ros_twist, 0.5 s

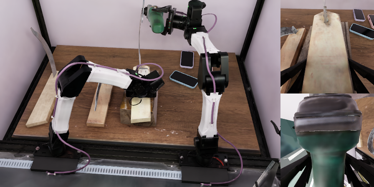R 445 -67 407, 21 98 1, -27 7 -96, 65. L 297 -25 120, 75 4 -66, 6 -100 0, 84. Camera -668 -92 1045, 71 5 -70, 8 -100 0

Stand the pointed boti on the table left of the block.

right_twist: {linear: {x: 0.007, y: 0.010, z: -0.086}, angular: {x: 0.00, y: 0.05, z: 0.01}}
right_gripper: {position: 0.024}
left_twist: {linear: {x: 0.002, y: -0.001, z: 0.000}, angular: {x: -0.02, y: -0.01, z: 0.01}}
left_gripper: {position: 0.044}
